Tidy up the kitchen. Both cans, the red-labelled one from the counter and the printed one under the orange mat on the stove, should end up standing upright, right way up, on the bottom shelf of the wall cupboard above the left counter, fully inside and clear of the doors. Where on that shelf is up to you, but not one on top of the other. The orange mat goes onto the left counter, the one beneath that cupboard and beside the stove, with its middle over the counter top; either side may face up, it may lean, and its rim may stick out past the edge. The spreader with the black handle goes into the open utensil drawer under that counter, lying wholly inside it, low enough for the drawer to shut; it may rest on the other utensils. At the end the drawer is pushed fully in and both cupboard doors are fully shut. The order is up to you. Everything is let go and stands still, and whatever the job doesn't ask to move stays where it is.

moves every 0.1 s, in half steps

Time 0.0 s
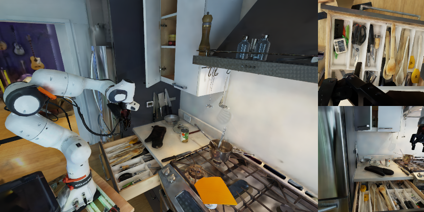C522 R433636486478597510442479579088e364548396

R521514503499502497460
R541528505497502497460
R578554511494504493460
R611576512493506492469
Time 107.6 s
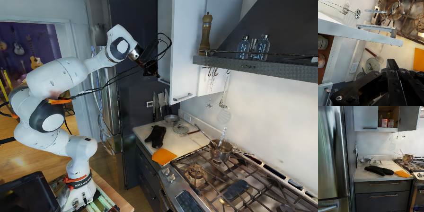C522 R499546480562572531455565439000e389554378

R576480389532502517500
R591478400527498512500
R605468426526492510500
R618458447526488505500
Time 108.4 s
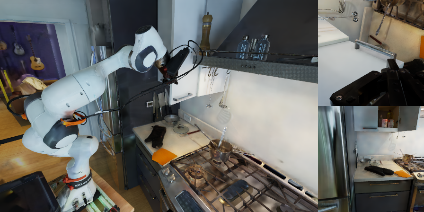C522 R524551466544573552449569448000e406560373

R595436582505486485500
R589434575505488485500
R577432552503494484500
R566430534503496484500e533478569
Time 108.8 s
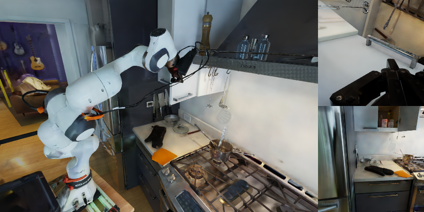C522 R532552479539572557454569445000e417559381

R550428511503500484500
R538430497503504484500
R531432490503506484500
R526434490503506484500
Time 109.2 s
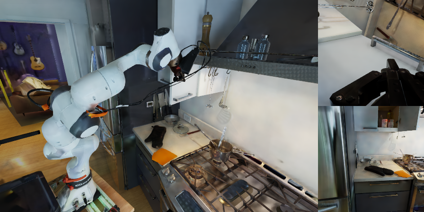C522 R535551481539572558455570444000e419559385

R525438489505506485500
R524440491504506486500
R519448491503506488500
R514464493500504491500
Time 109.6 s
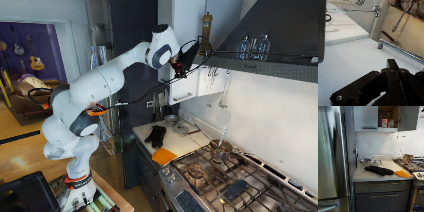C522 R537546480543569558457572446000e418558386

R508480497
R505494498
hold
R500506500
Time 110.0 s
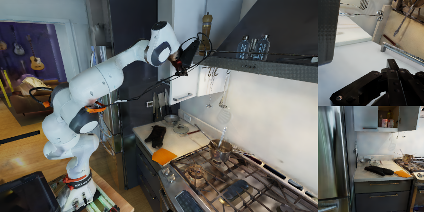C522 R538543479546568557458573446000e418556388

R498506499
R497504501
R497502503
R497502503
R497502503
R497502503
R497502503
R497502503
R497502503
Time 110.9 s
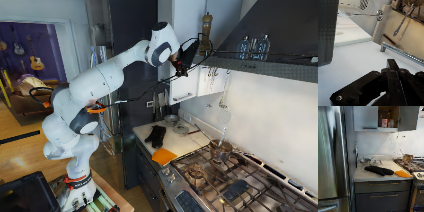C522 R538543479545568557458573446000e418557388

R497502501
hold
hold
hold
hold
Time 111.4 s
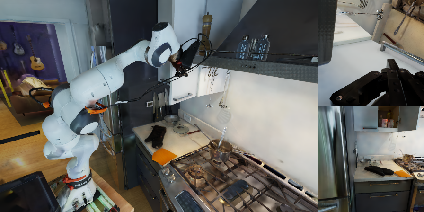C522 R538543479545568558458573446000e418557388

hold
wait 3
R487502514
R474502530
R461504544501504498500
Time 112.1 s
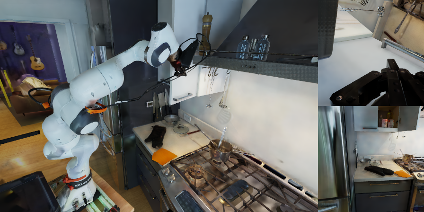C522 R536543482544568559460574445000e418557387

R456506550503506499500
R453508551502510501500
R456512550500512500500
R455514552501514498500
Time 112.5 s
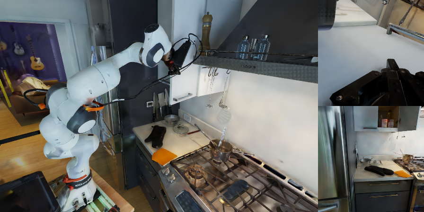C522 R528542491545566560461575447000e414556387

R455516557502516496500
R442522581507520494500
R432526603510524493500
R432532623511528490500
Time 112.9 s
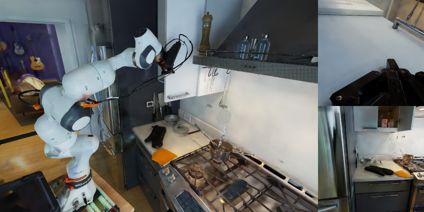C522 R519542503552561560461579453000e409553387

R436536633514530489500
R452542641512532488500
R467544643512534488500
R491544643512534488500
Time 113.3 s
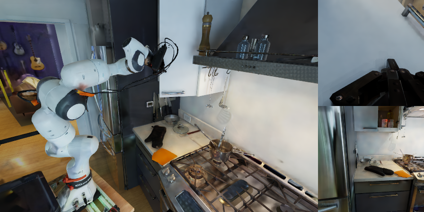C522 R508544525562552559463586464000e402548397

R508540644513534486500
R530538645511536485500
R545534645512536483500
R566526646512536483500
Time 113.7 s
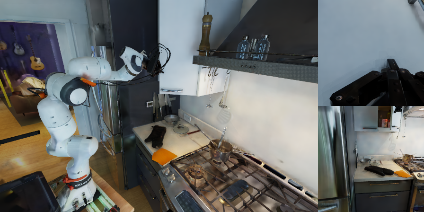C522 R506549546572543554465590474000e398544416

R580520650513536482500
R597516646512536479500
R607514644511536476500
R609510628511532476500
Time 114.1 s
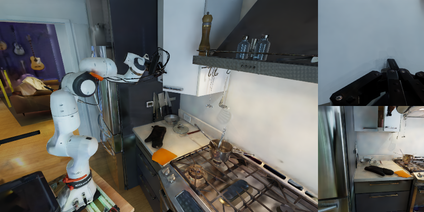C522 R513553566582536545468593483000e398547440

R611506615511530476500
R603502594510526478500
R595500577509524480500e550584628
R589498566508522482500e554584610
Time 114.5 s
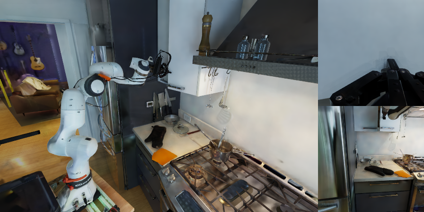C522 R523555579588527539475596488000e402555460

R586500558507522484500
R576502545507520485500
R565506536507518490500
R548506524505516494500
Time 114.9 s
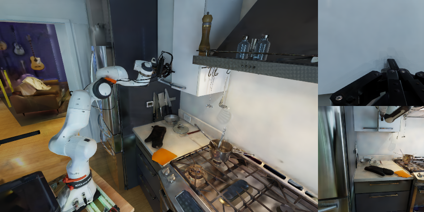C522 R531554586591521535481598491000e408563469

R536506512503514497500
R526506505503512499500
R522508499504510502500
R521510496504510502500
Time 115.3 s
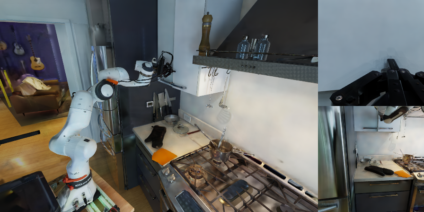C522 R532554588592519534483598492000e410566472

R522512495504510502500
R519514497502508501500
R513512499
R506508501
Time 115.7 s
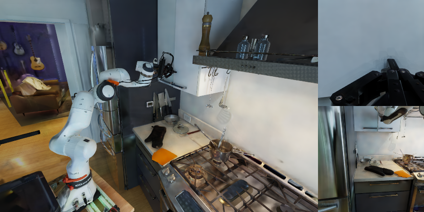C522 R535555587593519531482598494000e411568473

hold
hold
R496496498
R496496498
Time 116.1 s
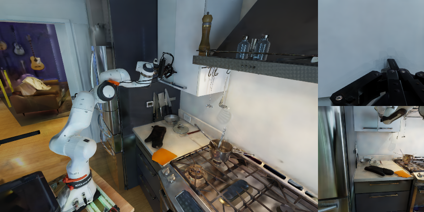C522 R535555587593519530482598494000e411569473

hold
hold
hold
hold
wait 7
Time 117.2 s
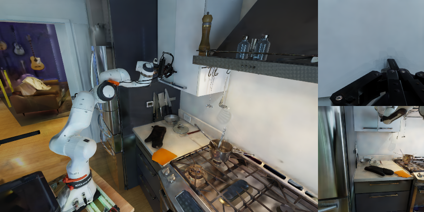C522 R535555587593518530482598494000e411569473

R498504499
R502504501
R507504503
R508504506
R510504507
R514502508
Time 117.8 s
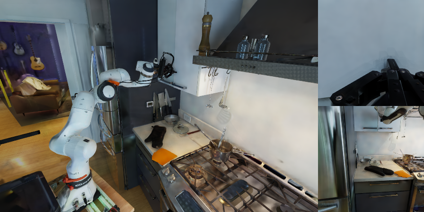C522 R535555587593520531481598494000e411569473

R516500509
R517498510
R519496511
R520496513
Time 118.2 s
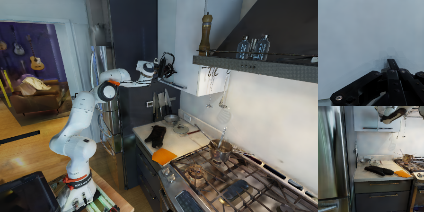C522 R536556587593521531480598494000e412569473

R522496514
R522496514
R522496514
R522496514
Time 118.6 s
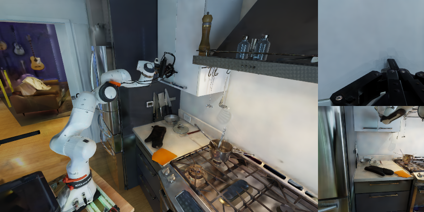C522 R537556588593521531480598494000e413570474

R522496514
R526496516
R500500500500500500500
hold
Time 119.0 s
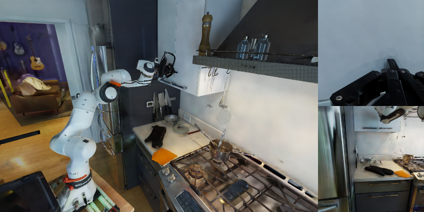C522 R537556588593522530478597494000e413571474

hold
hold
R477500488
R457500474
R420502453
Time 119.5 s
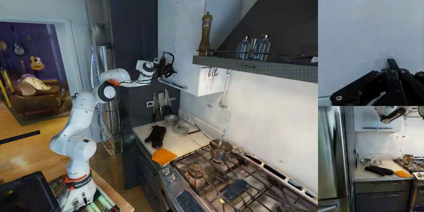C522 R534555587593521529480598493000e410568472

R392504437
R386512427
R389522424503496508500
R416526434502498510540
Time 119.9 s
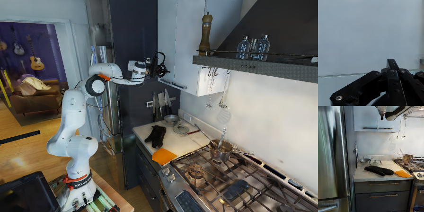C522 R519554580593519530482598493002e399556462

R438524444502500510540
R465516460502502505540
R484508473502502501540
R497500481503502499540
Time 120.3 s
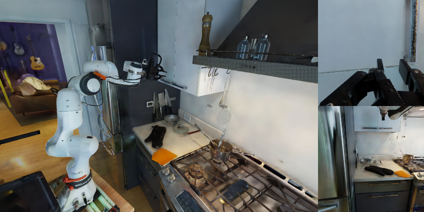C522 R512558576592523531478597492036e396551454

R504494486503504499540
R505488489503504497540
R506484492503504497539
R503486493503504497530
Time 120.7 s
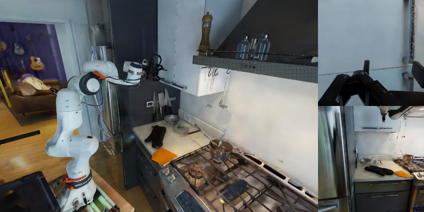C522 R512558574592523530478597493072e396550453

R502488496503502497521
R503492499501502498511
R502496501
hold
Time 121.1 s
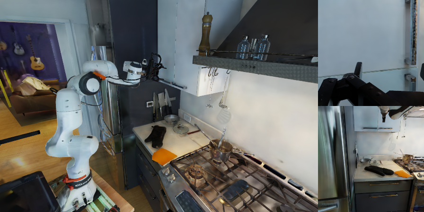C522 R513557574593522530478597494088e396550453

hold
hold
hold
hold
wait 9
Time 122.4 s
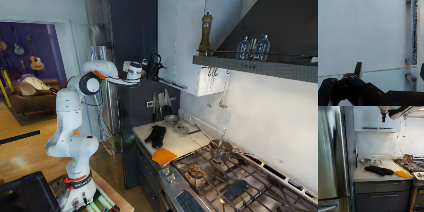C522 R513557574593522530479598494088e396550453

hold
hold
hold
hold
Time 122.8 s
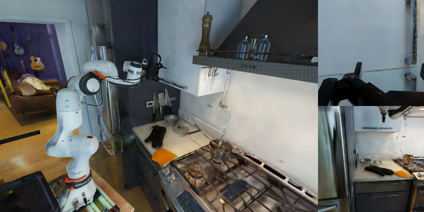C522 R513557574593522530479597494088e396550453

hold
hold
hold
hold
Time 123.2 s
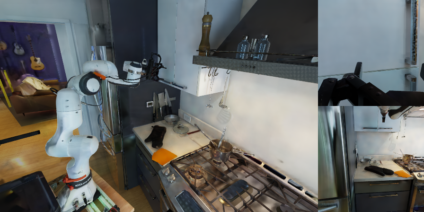C522 R513557574593522529479597494088e396550453

hold
hold
hold
hold
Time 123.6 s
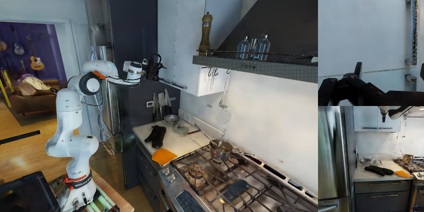C522 R513557574593522529479597494088e396550453

hold
hold
hold
hold
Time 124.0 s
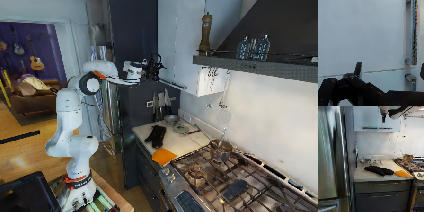C522 R513557574593522529479597494088e396550453

done
